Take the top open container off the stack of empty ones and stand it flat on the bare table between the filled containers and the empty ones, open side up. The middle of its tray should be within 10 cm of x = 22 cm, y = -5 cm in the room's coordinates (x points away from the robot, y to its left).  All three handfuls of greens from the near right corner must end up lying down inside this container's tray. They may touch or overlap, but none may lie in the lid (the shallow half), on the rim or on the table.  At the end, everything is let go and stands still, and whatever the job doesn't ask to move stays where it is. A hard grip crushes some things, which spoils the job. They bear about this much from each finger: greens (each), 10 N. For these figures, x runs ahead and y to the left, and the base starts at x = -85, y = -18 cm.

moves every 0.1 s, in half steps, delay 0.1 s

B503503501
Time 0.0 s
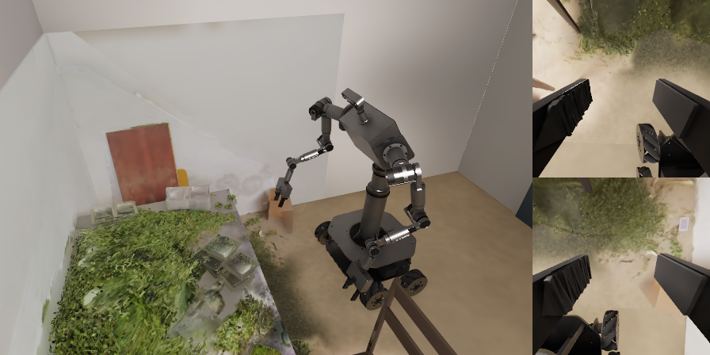C534 R525899755469594487469503595072e611806792 L611904563466594489468500595072e697800592 E500535

R494496494 L506502496 B507506501
R492496493 L506502496 B511509500
R496498494 B514511500
R496498494 B515512500
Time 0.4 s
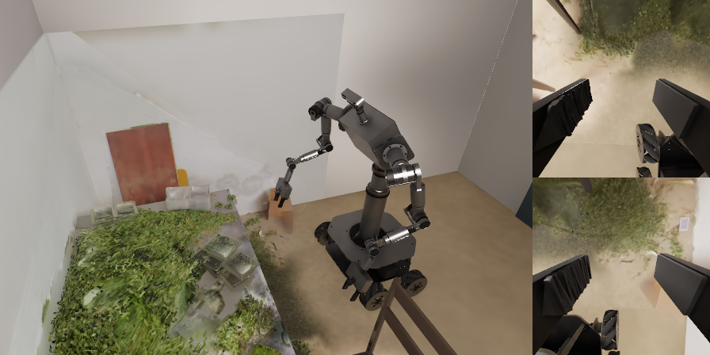C534 R525899754469594487469503595072e611805790 L610904561466594489468500595072e696800591 E500535

R497498497 B515513500
B514513500
B514513500
B514512500
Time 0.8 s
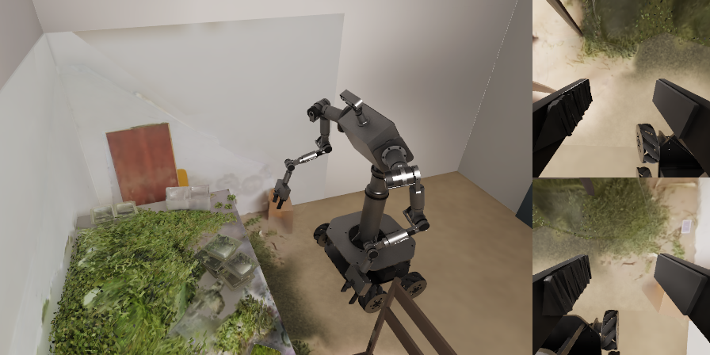C534 R522899750469594487469503595072e608805786 L607904557466594489468500595072e694800586 E500535

B515512500
B515512500
B515512500
B514512500
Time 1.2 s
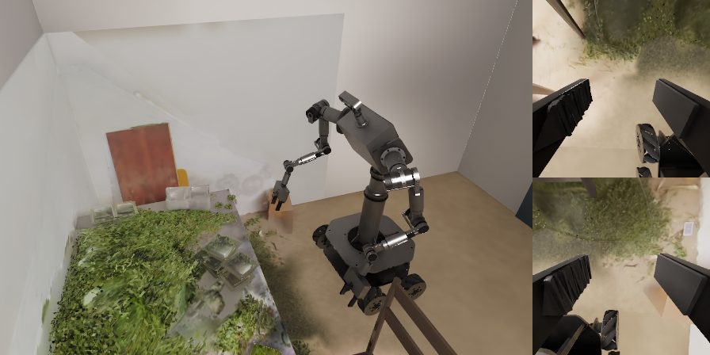C534 R520899745469594487469503595072e606805782 L605904553466594489468500595072e691800582 E500535

B514512500
B514512500
B515513500
B515513500
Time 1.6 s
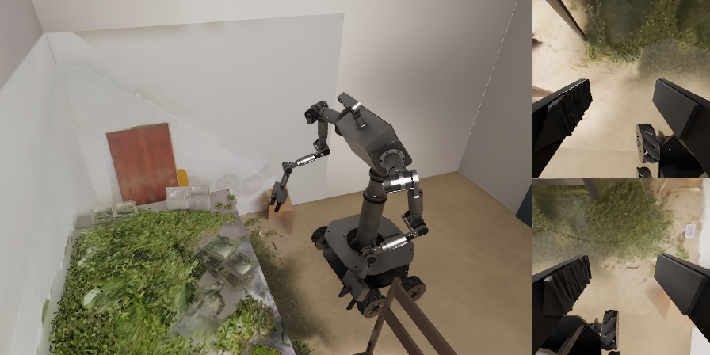C534 R517899741469594487469503595072e603805778 L602904549466594489468500595072e689800578 E500535

B515513500
B515512500
B514512500
B514512500
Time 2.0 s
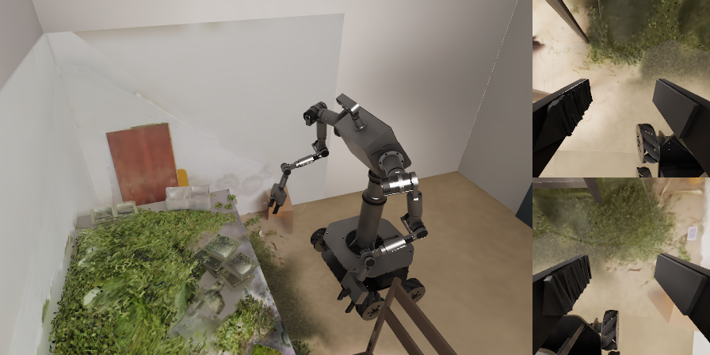C534 R515899737469594487469503595072e601805773 L600904544466594489468500595072e686800573 E500535

B514512500
B514512500
B515512500
B515513500
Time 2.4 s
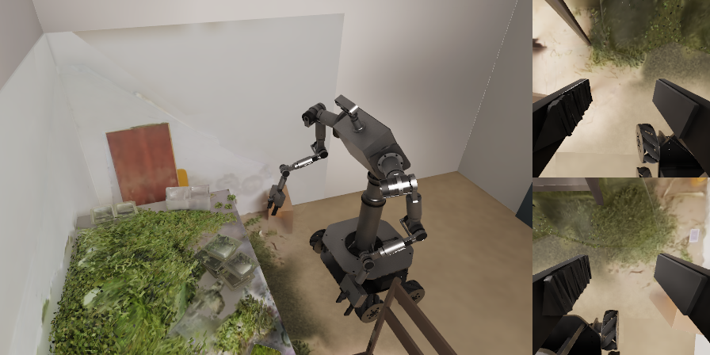C534 R512899733469594487469503595072e598805769 L597904540466594489468500595072e684800569 E500535

B515513500
B515513500
B514512500
B514512500
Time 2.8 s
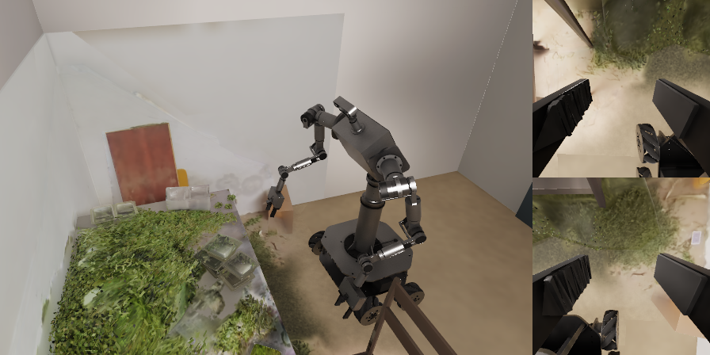C534 R510899728469594487469503595072e596805765 L595904536466594489468500595072e682800565 E500535

B514512500
B515512500
B515513500
B515513500
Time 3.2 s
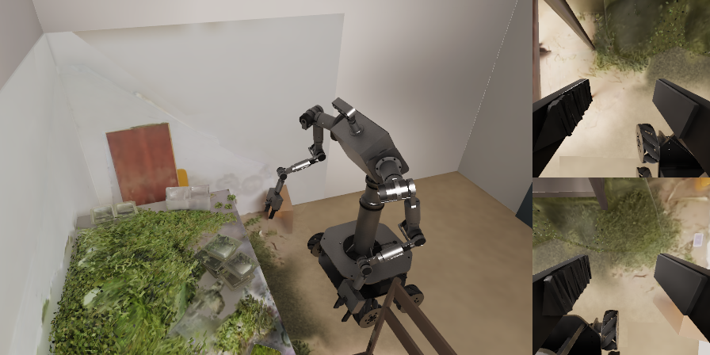C534 R507899724469594487469503595072e593805760 L593904532466594489468500595072e679800561 E500535

B515513500
B514512500
B514512500
B510509500
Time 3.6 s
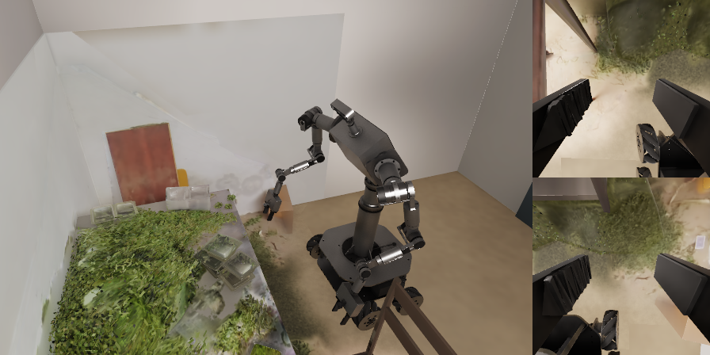C534 R505899720469594487469503595072e591805756 L590904527466594489468500595072e677800556 E500535

B507506500
hold
hold
hold
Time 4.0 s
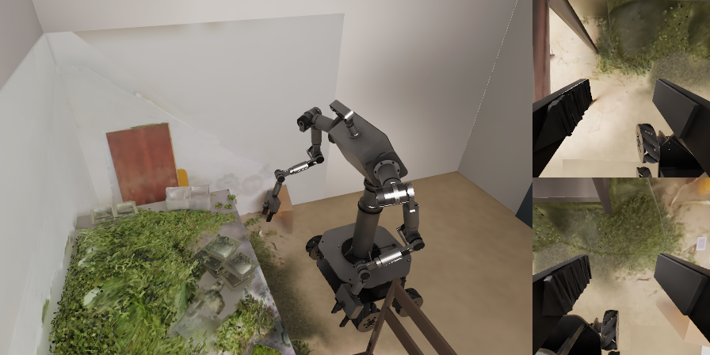C534 R504899717469594487469503595072e590806754 L589904525466594489468500595072e675800554 E500535

hold
R496500505e497500503
R485496518501504503500e492500512
R471490539501506503500e485500524
R457484561503508503500e476498536
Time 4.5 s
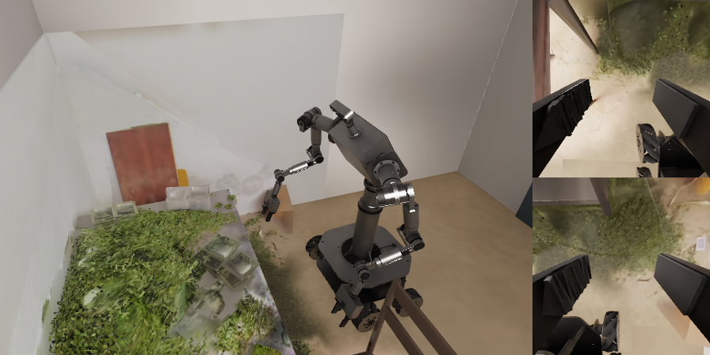C534 R502899719468594487471503596072e588805756 L589904525466594489468500595072e675800554 E500535

R442476579504512506500e470496549
R429466591504514508500e464492559
R416454604503516510500e456486569
R407438611502516511500e451478578
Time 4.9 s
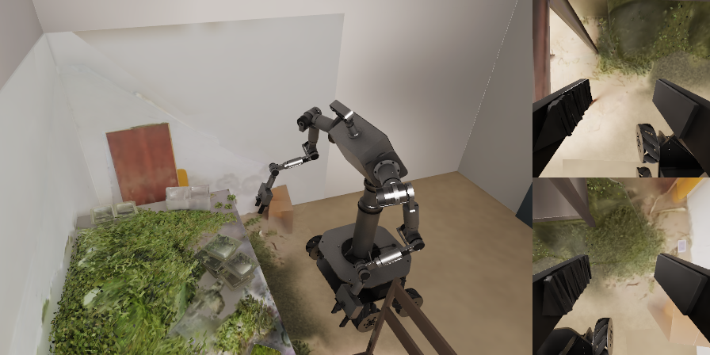C534 R488893736463593492480500598072e581804766 L589904525466594489468500595072e675800554 E500535

R400422613503516514500e444470584
R392406612503516516500e439460588
R388390606500516517500e432448590
R385372597500514517500e428436589
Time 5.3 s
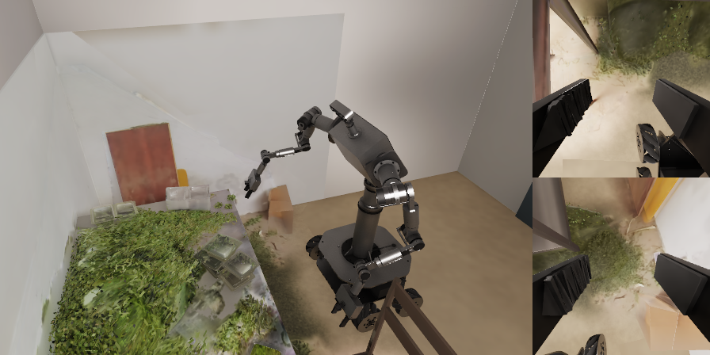C534 R467875759453588499493498600072e569797784 L589904525466594489468500595072e675800554 E500535

R386354582500510517500e423424585
R387340561498508518500e420410580
R391330537498506518500e417400570
R400322513498502518500e415388559
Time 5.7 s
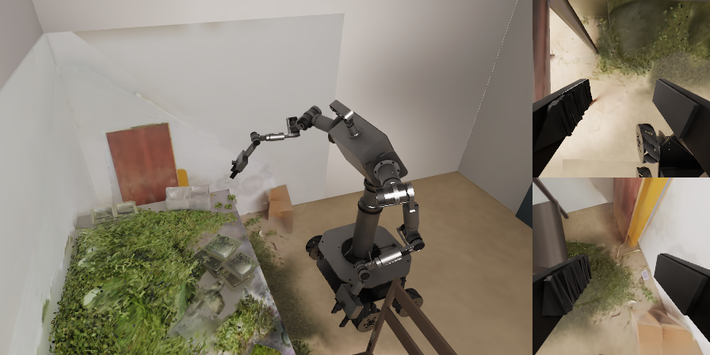C534 R443844774442582501502500600072e553780801 L589904525466594489468500595072e675800554 E500535

R409318487496498516500e415378546
R423320460495496513500e415372531
R437324433496494511500e416366515
R455336407497490508500e420364499
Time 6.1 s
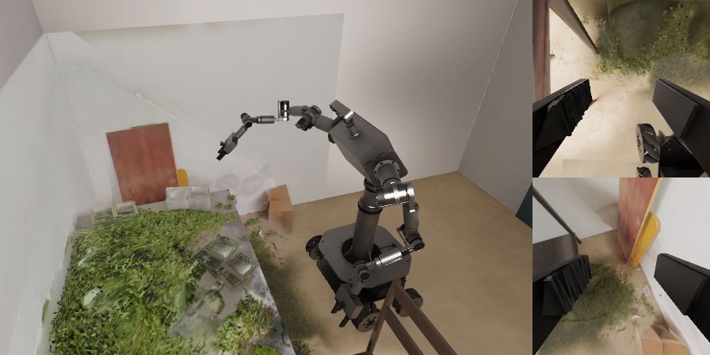C534 R425806769434575498501504600072e535755809 L589904525466594489468500595072e675800554 E500535

R471350386496486505500e424364481
R490366369497486503500e431366467
R511386357500486500500e437370450
R529410349502482494500e442378437
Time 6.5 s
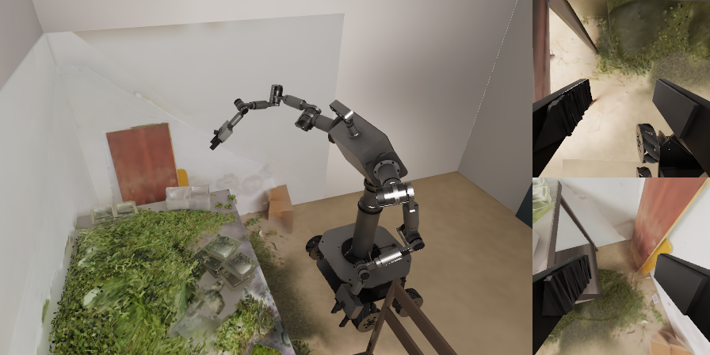C534 R420775744432573489493508599072e520727805 L589904525466594489468500595072e675800554 E500535

R541424349502482494500e450386427
R558444351503484492500e457396417
R570464357506486489500e464406411
R578478364507486487500e472416407
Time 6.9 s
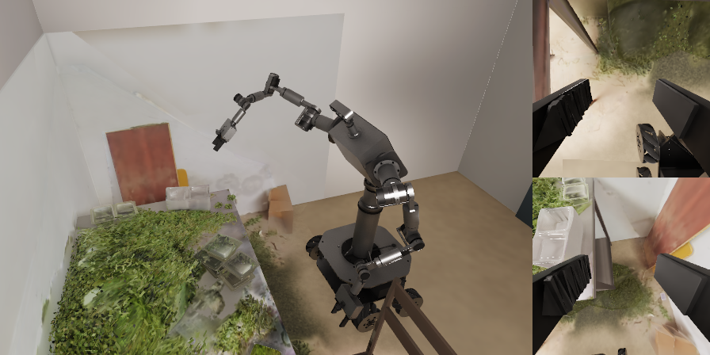C534 R430761712438577482482508598072e510704790 L589904525466594489468500595072e675800554 E500535

R584494377508486488500e478428407
R587504393508488488500e486440410
R586510408508490488500e491450414
R581514423510490489500e494460421
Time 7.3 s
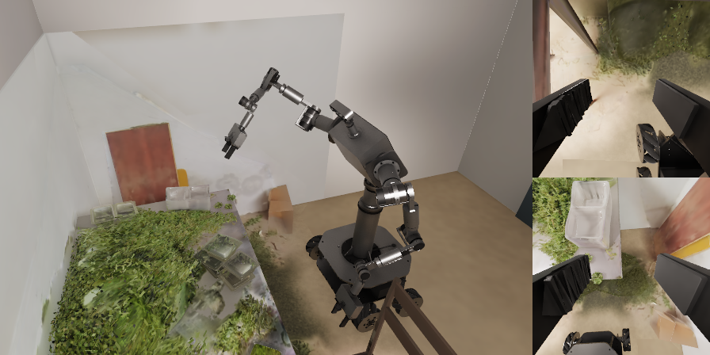C534 R448759687447583481474505596072e505689771 L589904525466594489468500595072e675800554 E500535

R575518438510492491500e498468429
R564518451507494492500e500474441
R552514461507494492500e502482452
R539512476506496496500e502488465
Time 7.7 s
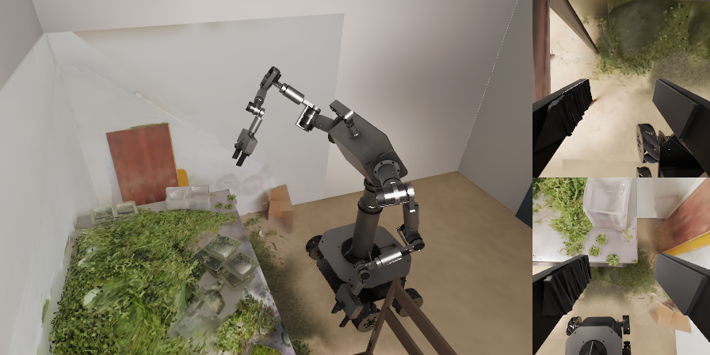C534 R463763675454588484469501595072e505682757 L589904525466594489468500595072e676800554 E500535

R522508487e500494481
R508502494e500498494
hold
hold
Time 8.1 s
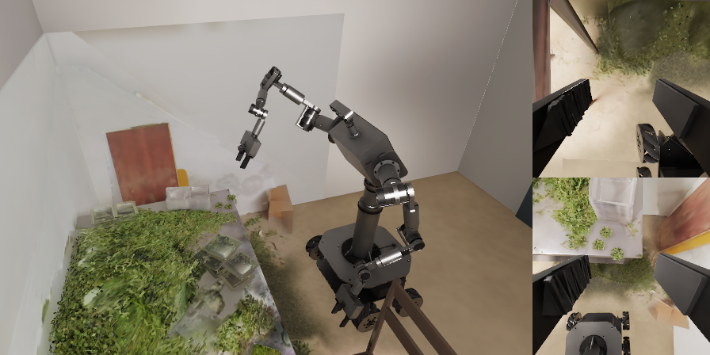C534 R467764672456588485467500595072e504681753 L589904525466594489468500595072e675800554 E500535

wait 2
B506501500
B511501500
B515502500
B518502500
B518502500
B519502500
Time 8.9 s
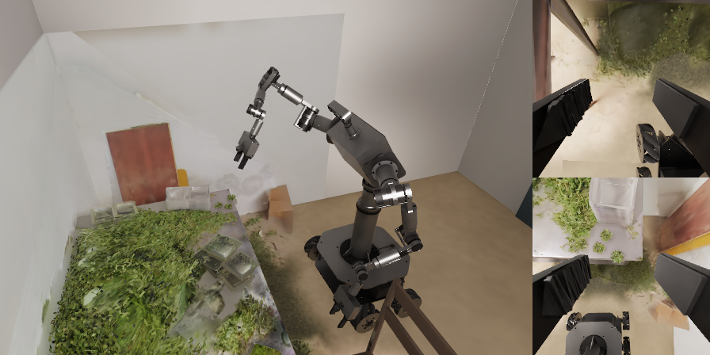C534 R464764671456588485467500595072e502681752 L586904523466594489468500595072e672800552 E500535

B519502500
B519502500
B519502500
B518502500
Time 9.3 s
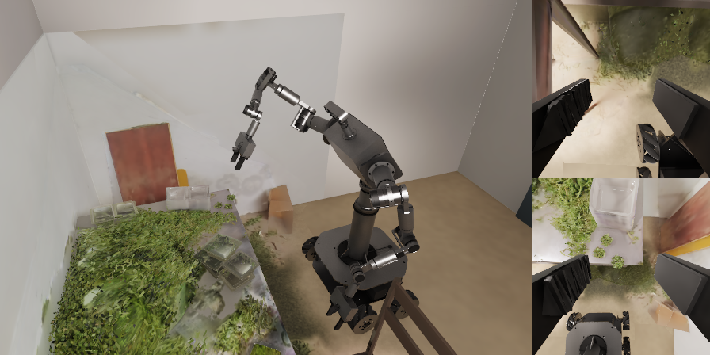C534 R460764669456588485467500595072e497681750 L581904521466594489468500595072e668800551 E500535

B518502500
B518502500
B519502500
B519502500
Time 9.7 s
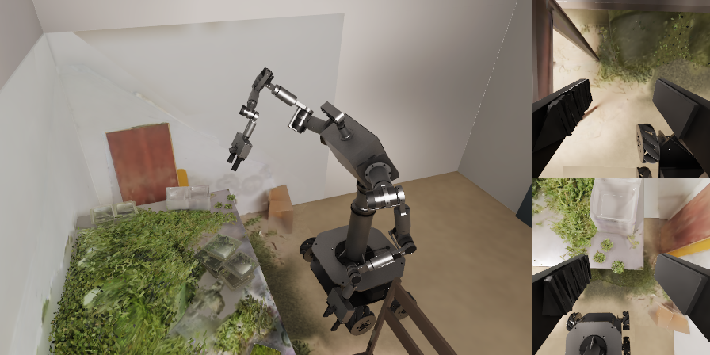C534 R455764667456588485467500595072e493681748 L577904519466594489468500595072e663800549 E500535

B519502500
B519502500
B518502500
B518502500
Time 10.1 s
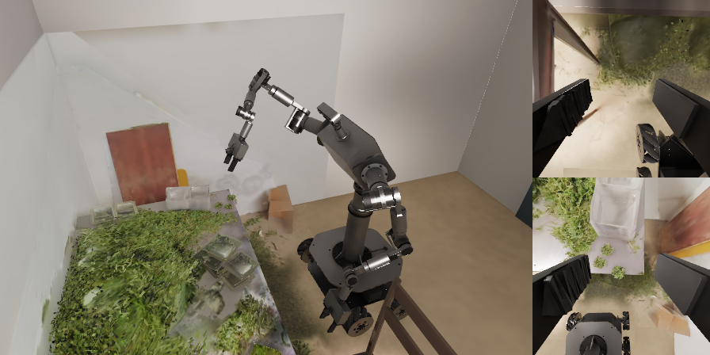C534 R451764665456588485467500595072e488681746 L572904517466594489468500595072e659800547 E500535

B518502500
B519502500
B519502500
B519502500
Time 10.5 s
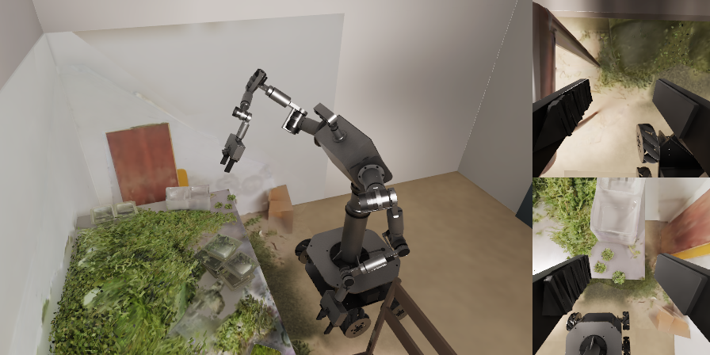C534 R446764663456588485467500595072e484681744 L568904516466594489468500595072e655800545 E500535

B519502500
B519502500
B518502500
B518502500
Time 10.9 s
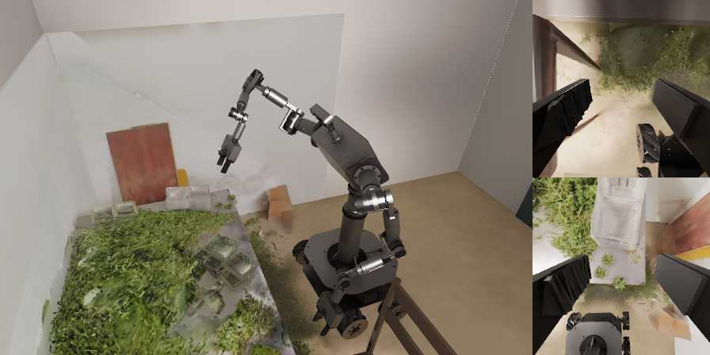C534 R442764661456588485467500595072e479681742 L563904514466594489468500595072e650800543 E500535

B518502500
B519502500
B519502500
B519502500
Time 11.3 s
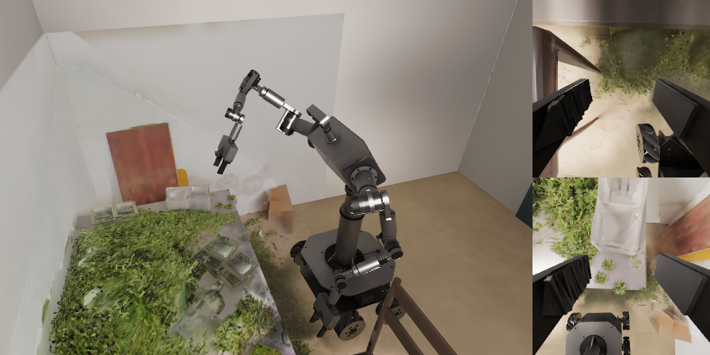C534 R437764659456588485467500595072e475681740 L559904512466594489468500595072e646800541 E500535

B519502500
B519502500
B518502500
B518502500
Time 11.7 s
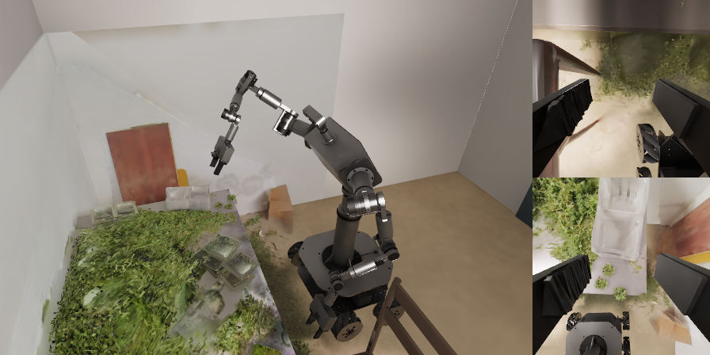C534 R433764657456588485467500595072e470681738 L554904510466594489468500595072e641800539 E500535

B518502500
B518502500
B519503500
B519503500
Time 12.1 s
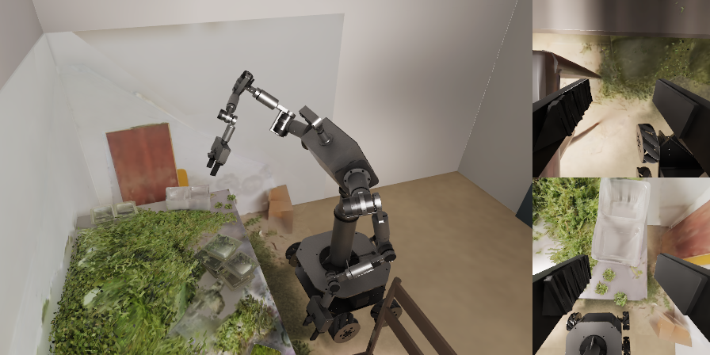C534 R428764655456588485467500595072e466681736 L550904508466594489468500595072e637800537 E500535

B519502500
B519502500
B519502500
B519502500
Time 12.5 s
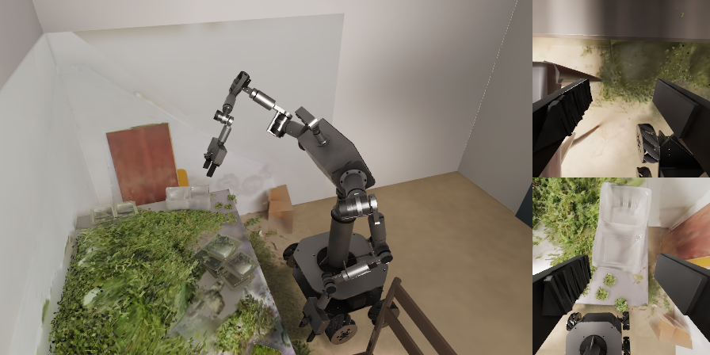C534 R424764653456588485467500595072e461681734 L546904506466594489468500595072e632800535 E500535

B519502500
B518502500
B518502500
B518502500
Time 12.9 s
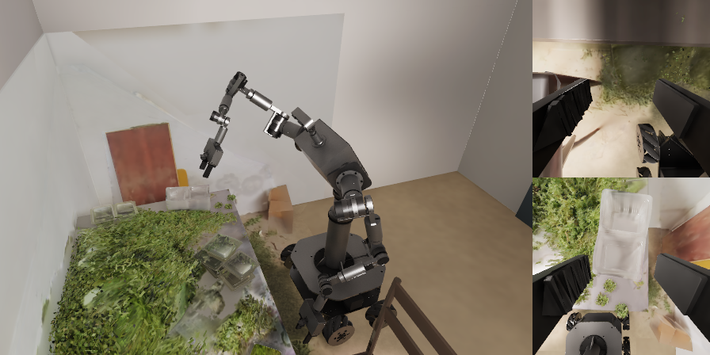C534 R419764651456588485467500595072e457681732 L541904504466594489468500595072e628800533 E500535

B519502500
B519502500
B519502500
B514502500
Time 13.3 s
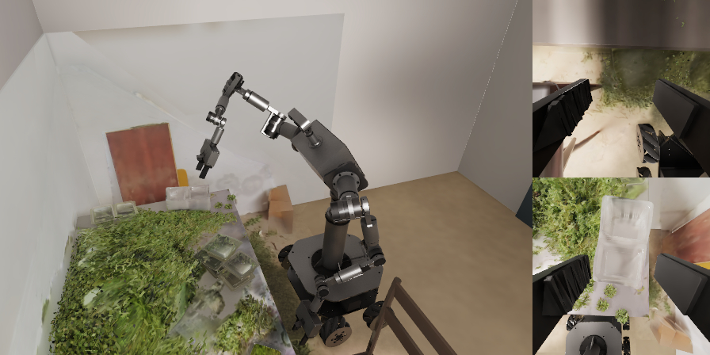C534 R415764649456588485467500595072e452681730 L537904502466594489468500595072e623800531 E500535

B509502500
hold
hold
hold
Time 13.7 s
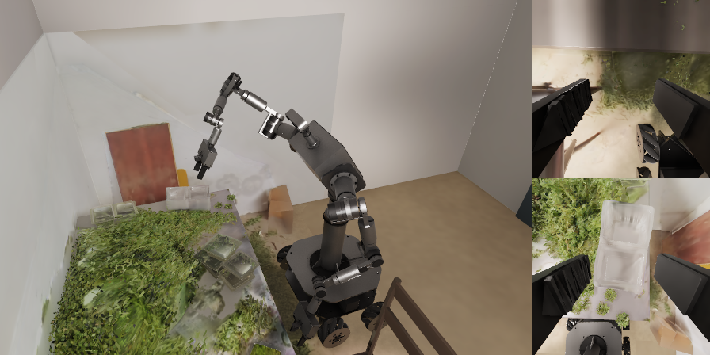C534 R412764648456588485467500595072e449682729 L534904501466594489468500595072e621800530 E500535

hold
R491510497498500493500e492512504
R467530492492502482500e476538513
R432554499482506474500e465566528
R400572519478510473500e462582542
R379578546478516479500e469584546
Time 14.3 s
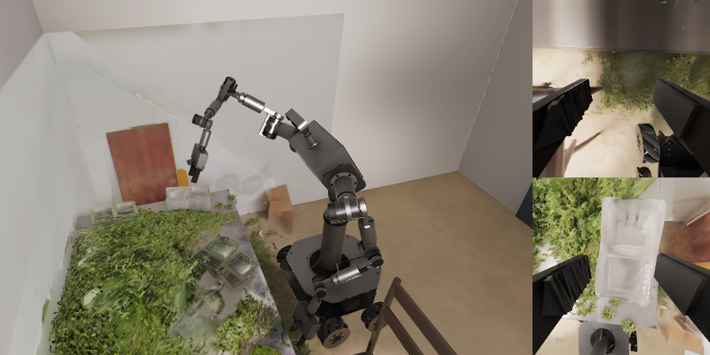C534 R402771646467592477469513594072e445690732 L534904501466594489468500595072e621800530 E500535

R385572565481518487500e480570544
R422548557489512494500e491544531
R469520527497506497500e498518512
R495508507
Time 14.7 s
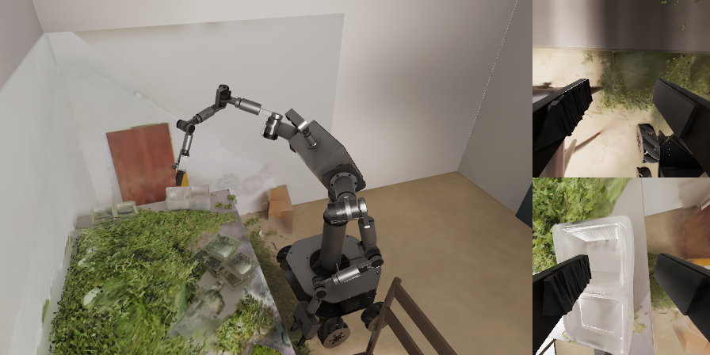C534 R382783658472591470480525595072e441703740 L534904501466594489468500595072e621800530 E500535

hold
hold
hold
R494516494e496506492
R485550484e485520476
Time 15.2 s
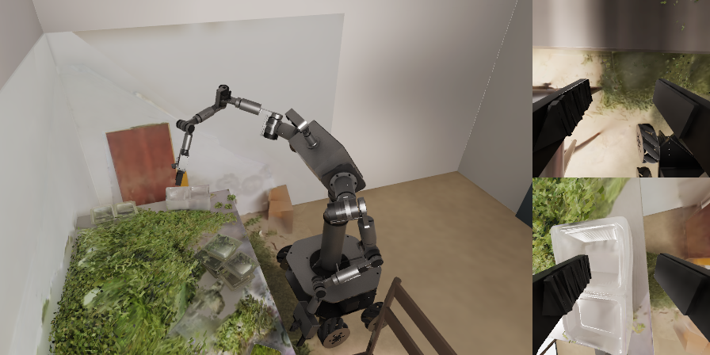C534 R382784658472591470481526595072e441703740 L534904501466594489468500595072e620800530 E500535

R485560482e485526471
R494534492e493514485
R499508497
hold
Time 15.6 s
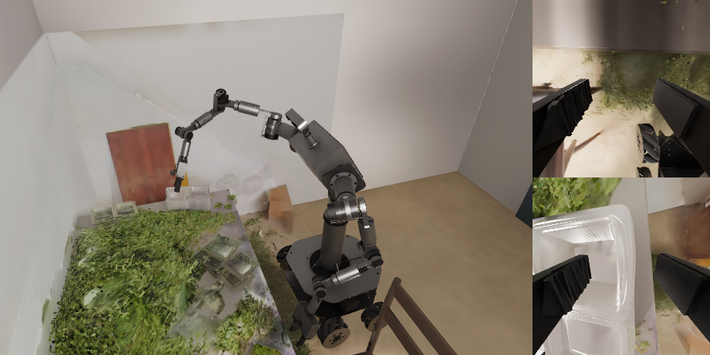C534 R380792655473592470481525595072e439707736 L534904501466594489468500595072e621800530 E500535

hold
hold
R500500500500500500460
R501502498500500500460
R499502497500500500460
